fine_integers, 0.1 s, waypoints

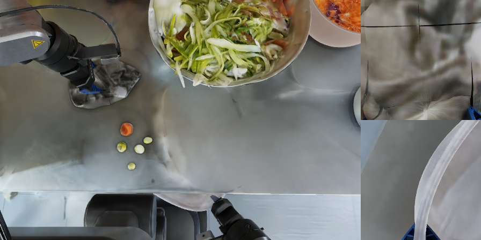R 78 -285 -88, 42 35 -84, 71 44 54, 3. L 419 61 27, 2 -19 -98, -96 -28 3, 67. Camera 159 -200 706, 20 2 -98, 1 -100 -2
7772,-28501,-8837,13451,24853,7784,343,41916,6130,2748,23982,-18002,1961,6703

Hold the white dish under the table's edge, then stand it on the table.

7362,-20343,-8215,10938,26734,8262,0,41945,6055,2769,23971,-18077,1887,6370
